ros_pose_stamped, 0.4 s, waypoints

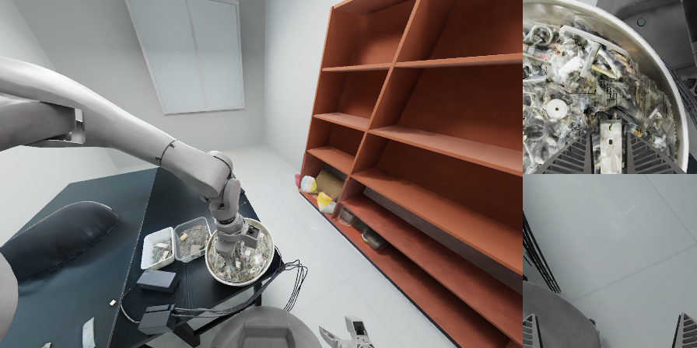R 203 -283 -177, 50 -2 -87, 0 -100 2, 119. L 328 121 111, 0 0 -100, -97 26 0, 28. Base. Camera 48 23 675, 84 1 -54, 1 -100 0
right_pose: {position: {x: 0.2028, y: -0.2829, z: -0.1771}, orientation: {x: 0.966, y: 0.001, z: 0.258, w: 0.009}}
right_gripper: {position: 0.1190}
left_pose: {position: {x: 0.3282, y: 0.1208, z: 0.1106}, orientation: {x: -0.609, y: 0.793, z: -0.002, w: 0.001}}
left_gripper: {position: 0.0284}
base: {forward: 0.0000, left: 0.0000, turn_left: 0.000}

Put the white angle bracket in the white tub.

right_pose: {position: {x: 0.2027, y: -0.2829, z: -0.1771}, orientation: {x: 0.966, y: 0.002, z: 0.258, w: 0.010}}
left_pose: {position: {x: 0.3265, y: 0.1213, z: 0.1042}, orientation: {x: -0.610, y: 0.793, z: -0.001, w: 0.000}}
left_gripper: {position: 0.0298}
